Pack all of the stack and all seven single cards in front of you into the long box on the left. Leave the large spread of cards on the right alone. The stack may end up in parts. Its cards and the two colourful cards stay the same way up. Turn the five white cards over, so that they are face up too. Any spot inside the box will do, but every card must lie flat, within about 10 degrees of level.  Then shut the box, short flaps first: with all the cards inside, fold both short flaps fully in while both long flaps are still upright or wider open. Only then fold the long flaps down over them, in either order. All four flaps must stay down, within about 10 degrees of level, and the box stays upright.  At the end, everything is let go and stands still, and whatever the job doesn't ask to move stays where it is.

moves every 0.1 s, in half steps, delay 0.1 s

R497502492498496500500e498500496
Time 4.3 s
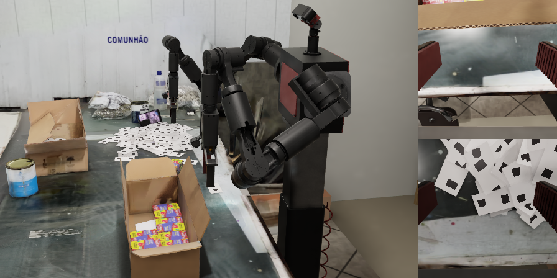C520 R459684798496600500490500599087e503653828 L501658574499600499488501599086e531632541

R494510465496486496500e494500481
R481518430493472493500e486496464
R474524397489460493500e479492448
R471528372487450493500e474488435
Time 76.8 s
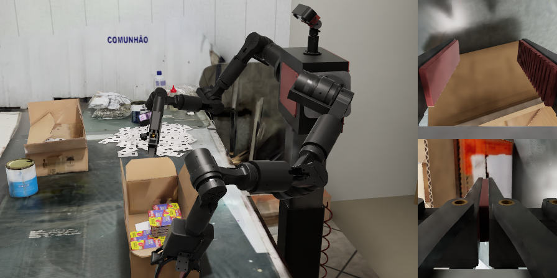C520 R446683666495553415490584553000e509660793 L476691506469586541405473486048e563628519

R504484478 L499476514506502505462
R506482479 L497474512506502505481
R506484481 L497476512506502505500
R504484480 L497474512504502504500
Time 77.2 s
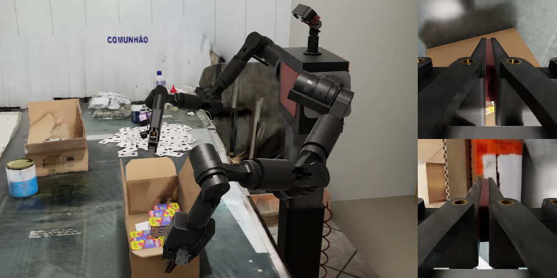C520 R447680662495553415490584553000e508658790 L475687509468583545405470486000e564628518

R504484480 L497474514504502504500
R504484478 L497476514504500504500
R504484478 L499476514504500504500
R506484479 L499476514504502504500
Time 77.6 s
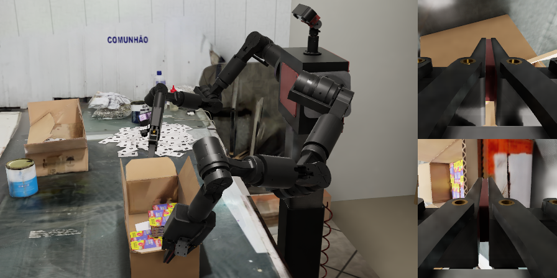C520 R448676658495553415490584553000e507657787 L474681512465581547406467486000e565628518

R506486479 L497476514504502504500
R504486478502500500500 L497476514
R504486478 L496478516
R506486479 L496480518
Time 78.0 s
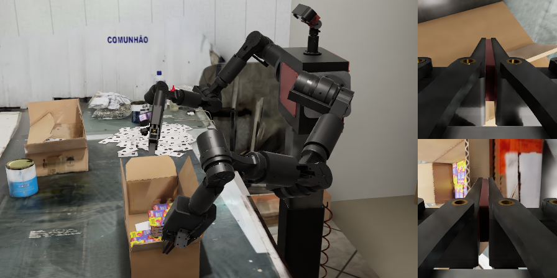C520 R448673653495553415490584553000e506655783 L474676515464579549407466486000e566628518

R506486479502498500500 L496482520
R506486479 L496484522498500498500
R504486476 L496486522
R506488477502500500500 L494488523496500498500
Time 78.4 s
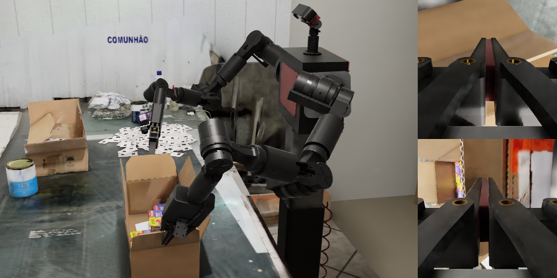C520 R449671649495554416489583554000e505652780 L473672519464580548407466486000e566628518

R506488477 L494488523494498495500
R506490477504500500500 L495490526494500495500
R504492476 L495492526494500495500
R507492475502498500500 L493492525495498493500
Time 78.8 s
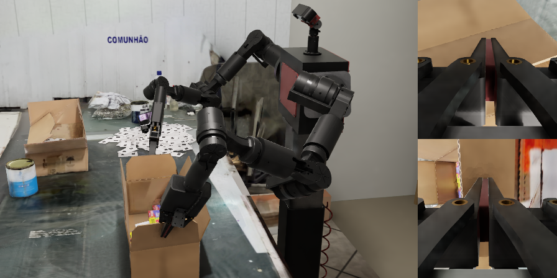C520 R450669644495556417490582556000e504649776 L472670524466582545406469486000e565629518

R507496475504498500500 L493494525493498493500
R507498475 L493496525492500495500
R507500475 L493498527494500495500
R507504475502500500500 L493502527494500495500
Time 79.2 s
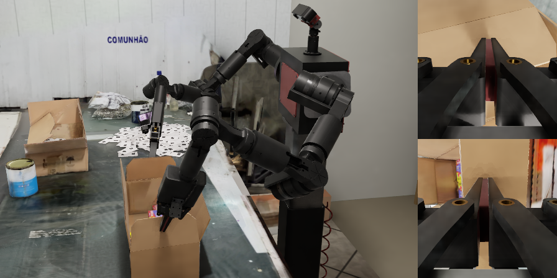C520 R451668639495557418489581558000e504646771 L471669529469586541405473486000e563628519

R506504477 L493504525492500495500
R506506477504500500500 L495506526493498493500
R506510477 L495508526495498493500
R506510477502498500500 L493512525494500495500
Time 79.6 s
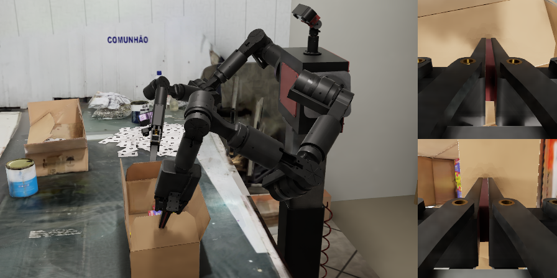C520 R452670634495559420489580559000e504643767 L470670534473589537404476485000e561629520

R506512479504498500500 L493514525494500495500
R504514478 L496516524494500495500
R506514481 L496516520494500495500
R506516483504500500500 L496520520494500495500
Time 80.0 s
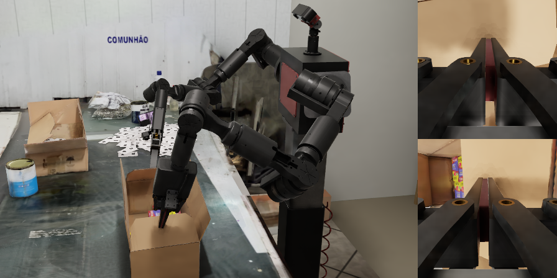C520 R453672630496561421489579561000e505641763 L469673539476591533403480486000e558630522

R504518482 L494522517494500495500
R504518482 L496522516494500497500
R505518486502500500500 L497522514496498498500
R505514492e494488499 L499516508
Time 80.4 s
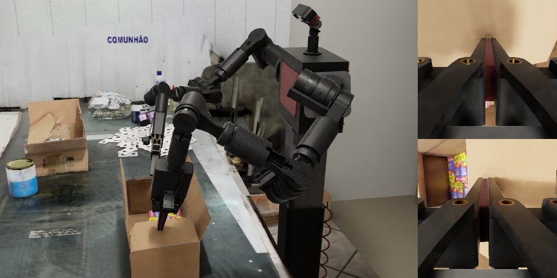C520 R454676627495562422488577562000e505639760 L468677543478593529403481486000e557631523

R503512492e492488499 L499514506498500498500
R503514494504500500500 L497516506
R503514494 L497516506498500498500
R503512494 L500516504
